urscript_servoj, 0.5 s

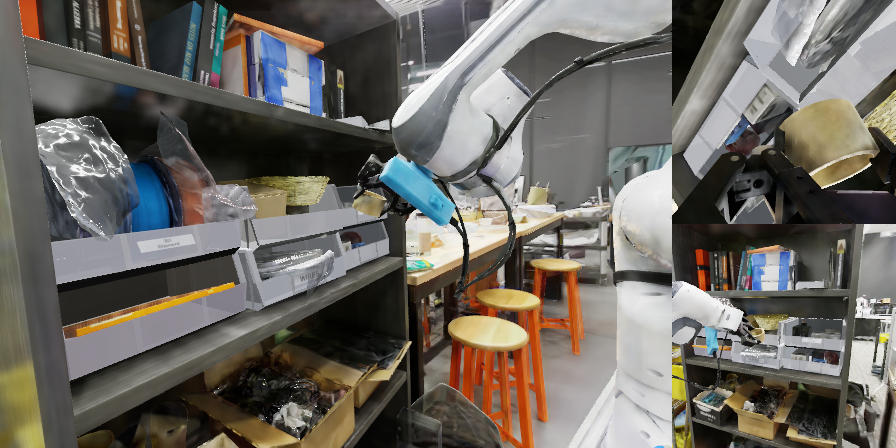R joints 16 -36 11 -171 58 203 11, 457 41 588, 87 -3 -49, 38 66 64, 61. Camera -25 541 624, 76 -64 -11, -65 -76 -5
servoj([0.2742, -0.6237, 0.1960, -2.9761, 1.0138, 3.5423, 0.1964])
rq_move(78)

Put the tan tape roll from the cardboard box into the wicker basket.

servoj([0.2902, -0.8674, 0.0239, -3.0151, 0.7290, 3.3714, -0.1613])
rq_move(194)
